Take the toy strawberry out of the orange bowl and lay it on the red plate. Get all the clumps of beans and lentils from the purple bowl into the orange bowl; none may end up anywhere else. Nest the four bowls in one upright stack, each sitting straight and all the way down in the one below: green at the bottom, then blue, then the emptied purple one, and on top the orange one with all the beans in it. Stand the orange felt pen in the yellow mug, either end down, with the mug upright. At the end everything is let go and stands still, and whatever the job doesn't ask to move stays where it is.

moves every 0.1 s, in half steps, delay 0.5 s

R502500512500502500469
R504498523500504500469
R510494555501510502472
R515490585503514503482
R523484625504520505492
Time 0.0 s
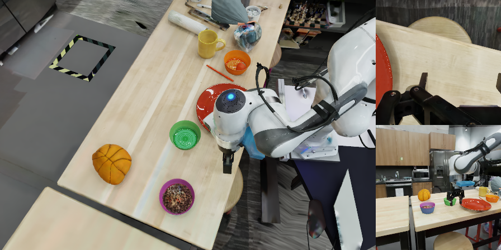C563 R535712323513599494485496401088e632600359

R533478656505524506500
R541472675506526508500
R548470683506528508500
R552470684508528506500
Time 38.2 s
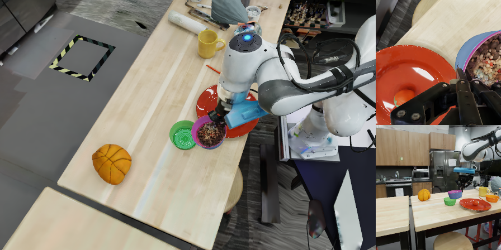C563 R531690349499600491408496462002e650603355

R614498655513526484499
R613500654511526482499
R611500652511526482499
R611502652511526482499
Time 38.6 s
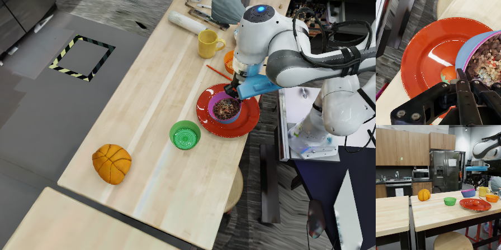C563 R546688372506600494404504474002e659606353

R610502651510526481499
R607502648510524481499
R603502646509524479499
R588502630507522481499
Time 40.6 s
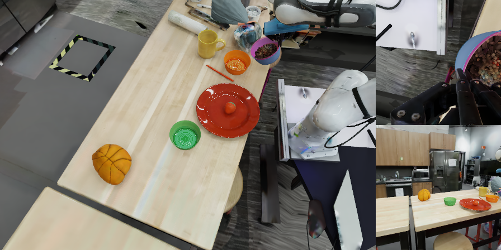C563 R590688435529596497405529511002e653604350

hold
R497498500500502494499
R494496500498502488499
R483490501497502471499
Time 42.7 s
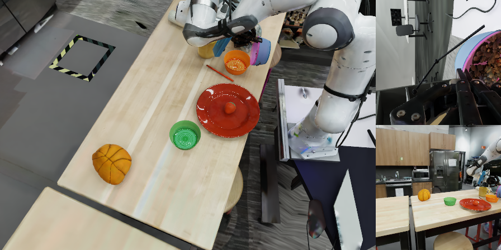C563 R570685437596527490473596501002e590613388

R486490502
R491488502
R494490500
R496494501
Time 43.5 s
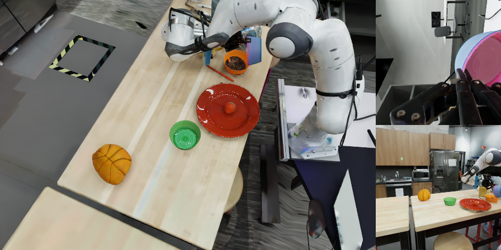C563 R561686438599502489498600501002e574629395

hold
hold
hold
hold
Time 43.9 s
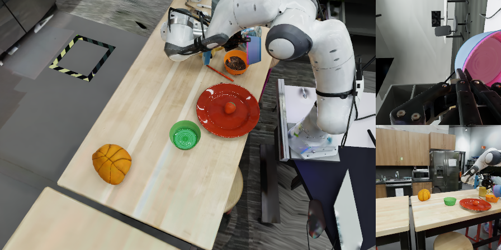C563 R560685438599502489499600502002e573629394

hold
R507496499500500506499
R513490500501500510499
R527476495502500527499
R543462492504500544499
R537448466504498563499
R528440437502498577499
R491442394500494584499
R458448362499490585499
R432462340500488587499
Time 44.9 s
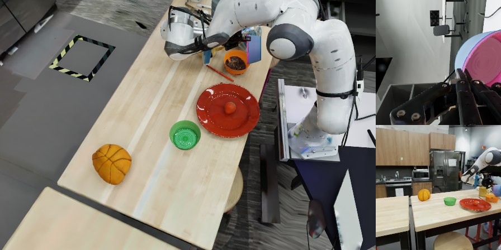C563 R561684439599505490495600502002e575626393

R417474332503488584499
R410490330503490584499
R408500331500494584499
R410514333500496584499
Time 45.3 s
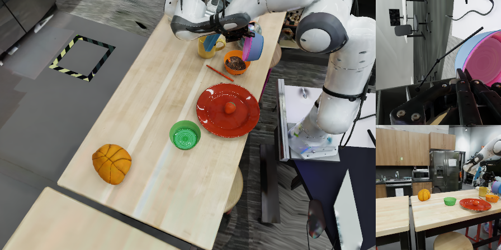C563 R560675432592537490463593501002e590612385

R411522334498498584499
R412534336498498584499
R414540334498498584499
R418554339498500581499
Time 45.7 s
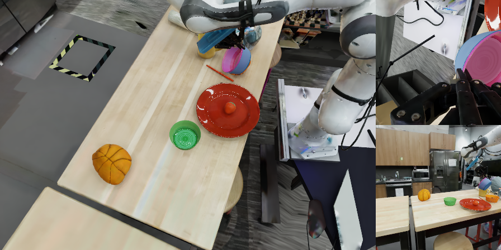C563 R546668409569572497428569494002e607603372

R420566342497500579499
R432590358496502572499
R442610376495504565499
R459616409493506551499
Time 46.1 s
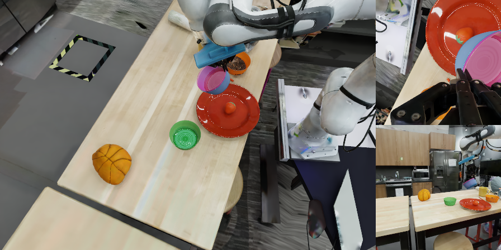C563 R529670386534594499407534486002e623600363

R474616436493508538499
R486588462494510526499
R492564478494512518499
R494534487493512511499
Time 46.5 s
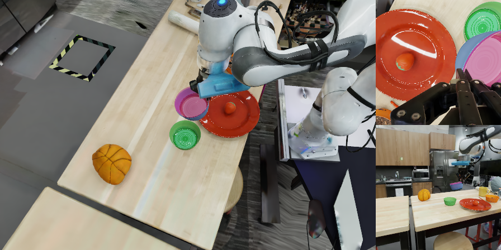C563 R514680362496600498402496479002e636600357

R494514490494512508499
R494504490494512505499
R494500490494512505499
R495502488493512504499
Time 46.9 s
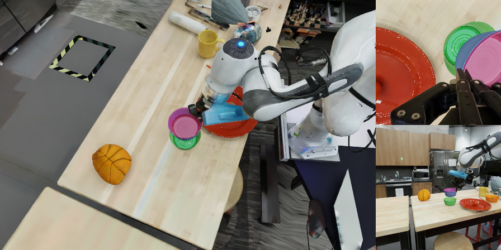C563 R510696353479598497405479476002e639601356

R495502488493512504499
R497502490495510504499
R499502496497506503499
hold
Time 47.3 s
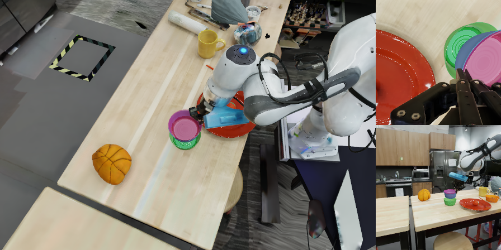C563 R510699353477597497406477476002e639601356

hold
hold
hold
hold
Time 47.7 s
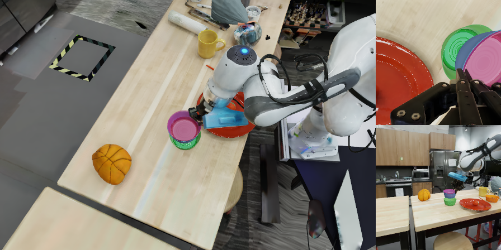C563 R509699351475597496405475481002e639601355

hold
hold
hold
hold
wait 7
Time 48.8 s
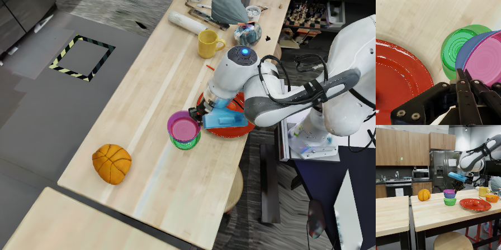C563 R509699351474597496405474482002e639601355

R503512500
R503522500
R503544500
R500562500
R499568498
R495570497
R490558495
R488546495
R488530495
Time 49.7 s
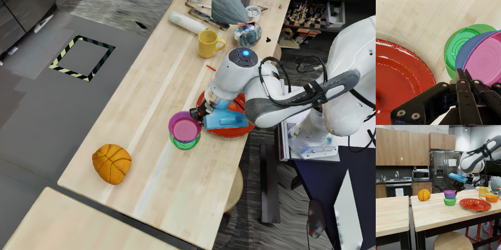C563 R510702352475597496405474482002e638601355

R488518495
R489510493
R490508495
R490506495500500500520
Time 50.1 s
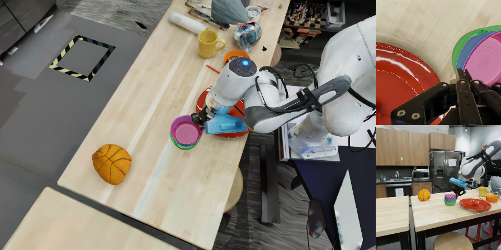C563 R511710352475597497405474482002e635600356

R492506497500500500520
R493502498499500498517
R496500498499500498507
hold
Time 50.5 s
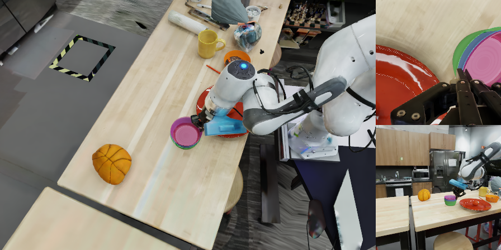C563 R511713352475597496405474482002e633600356

hold
hold
hold
hold
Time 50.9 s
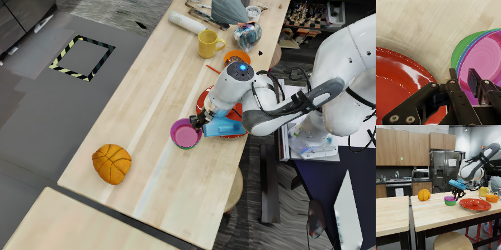C563 R510714352474597496405474482022e632600356

hold
hold
hold
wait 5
R503488500
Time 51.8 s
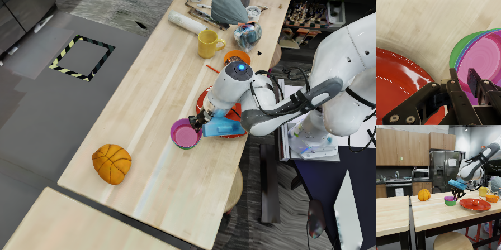C563 R509714351475597496405474482021e631600356

R506478500
R515450505
R526424512
R537430540495500497527
R546444566489502493527
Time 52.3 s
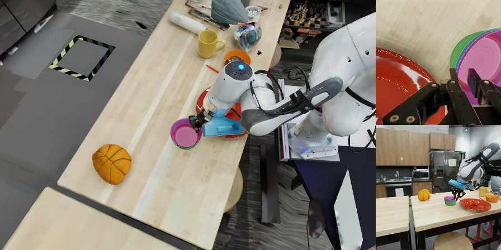C563 R510714352475597496405475482021e631600356

R553476605480502488525
R556502631476502484515
R558520651472502482506
R557528659472502479500
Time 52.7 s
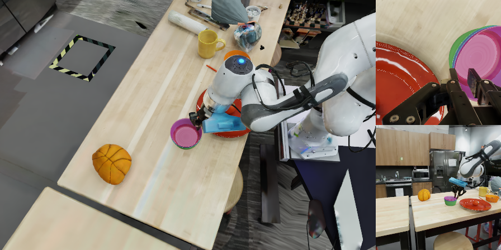C563 R511708353476597495405476482022e635600356

R553530660471502478500
R547530660469502476500
R540532658469502476500
R537534658471502475500
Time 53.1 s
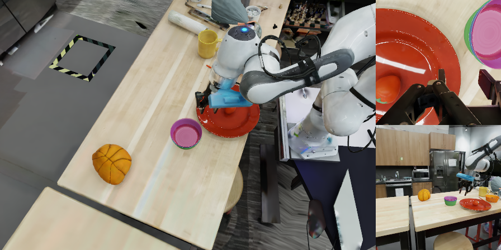C563 R518703369483597486403481485049e640601359

R529534641475502477500
R521532624478502477500
R510528589484502482500
R502522564488500486500
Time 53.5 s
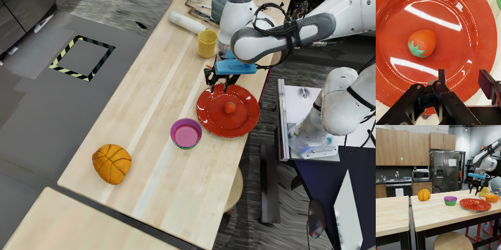C563 R529706393492595470401488489049e635600364

R496516535495500491500
R494510518499500493500
R495508510
R497506505
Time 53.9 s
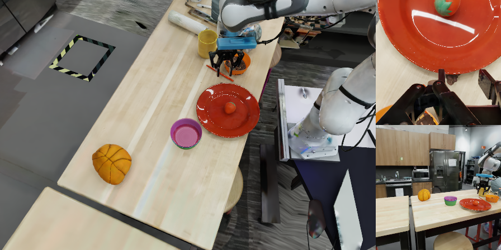C563 R536709414501590457400496491049e622600373

R498506504
R500508503
R500508503
R500506503
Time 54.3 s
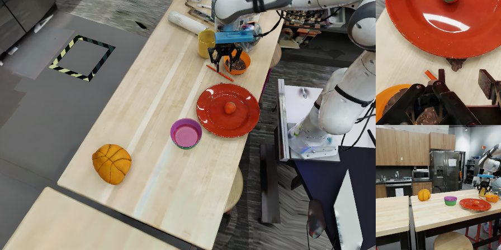C563 R536711419504589454400499490049e615601377

R500504503
hold
hold
hold
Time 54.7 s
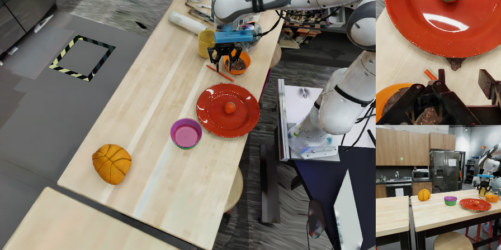C563 R536711420504589454400500490049e615602377

hold
hold
hold
hold
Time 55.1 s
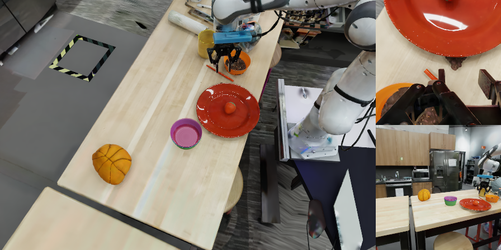C563 R535712420505588454400500490049e614602378

hold
hold
R500504497504500502505
R500508494510500502505
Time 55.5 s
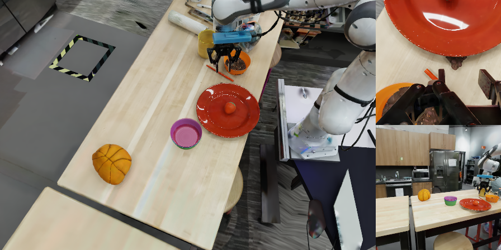C563 R536712420505589454400501491049e614602378

R500520487524500503500
R500532479538502504500
R502538469541502507500
R506538461538500507500
R511540464525500508500
R515544471514500507500
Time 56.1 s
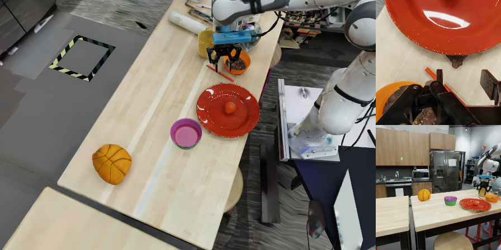C563 R535712421506590457400502491054e614602377

R514542480507502505500
R514538485504502505500
R508530485
R505524485
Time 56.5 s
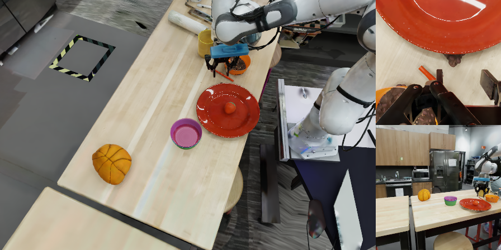C563 R534718418506596474400503491054e618601373

R503516485
R501512489
R501508492
R501506492
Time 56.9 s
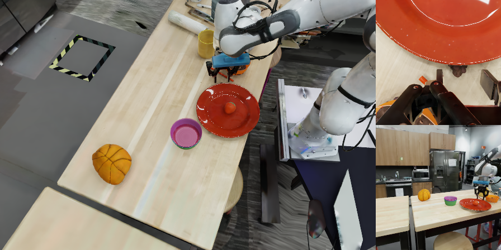C563 R535723415504597478400503491054e620600372

R501506492
R501506492
R502504493
R502502493
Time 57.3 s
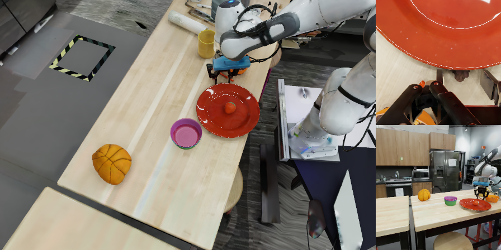C563 R536725415504598479400503491054e620600372

R500498494
R500496497
R500496497
hold
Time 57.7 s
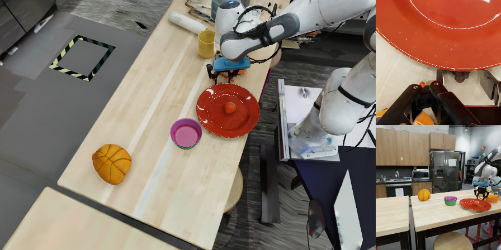C563 R536726414504598479400502491054e620600372

hold
hold
hold
hold
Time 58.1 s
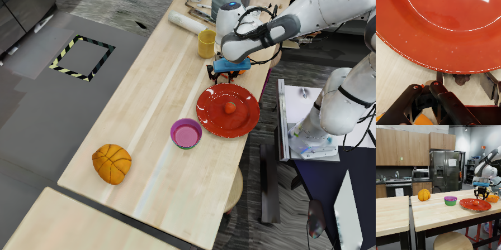C563 R536726414503598479400501491054e620600372

R498502501500498500492
R498504501500498500492
R498504501500498500467
R498504501500498500473
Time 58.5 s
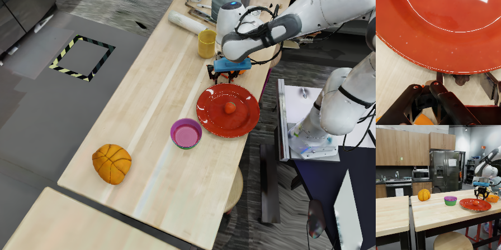C563 R536726413503598479400501492054e621600372

R498504501500498500476
R498504501500498500486
R498504501500498500493
R498504501500498500493
R498504501500500500493
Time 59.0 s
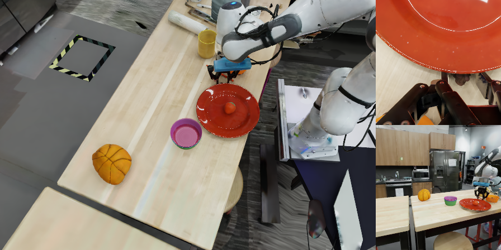C563 R536726413503598479400501492038e621600372

hold
hold
hold
hold
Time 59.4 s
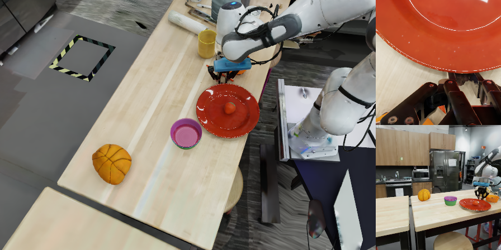C563 R536726413502598479400501492026e621600372

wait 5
R499500508
R499498517
R498492528
R498486538
R498466541
R500446540
R501416536
R505394530
R528390542506496498490
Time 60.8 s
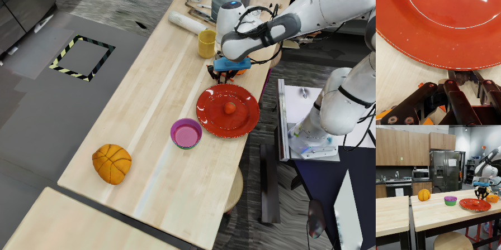C563 R535726415502598479400500492026e620600372

R550394552513496497490
R580418566521498497490
R600438575527500498490
R605454571528500499490
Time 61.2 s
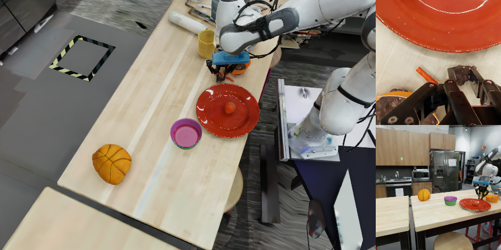C563 R534722420501598479400499493026e620600373

R601466563528500499490
R580472545525500502490
R562474529520500502490
R541476515514500501490
